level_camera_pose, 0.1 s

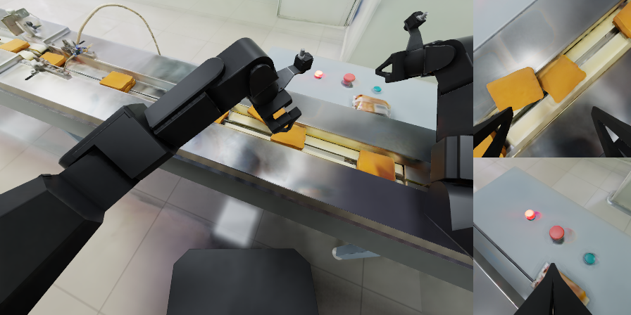R 407 343 488, -19 70 68, 96 -1 28, 0. L 94 343 325, 43 88 20, 44 -1 -90, 99. Base. Camera 458, 0 86 51, 100 0 0
R602586372481570568596499528000 L524586331543588520544499410099 B500500500

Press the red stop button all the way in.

B509497504
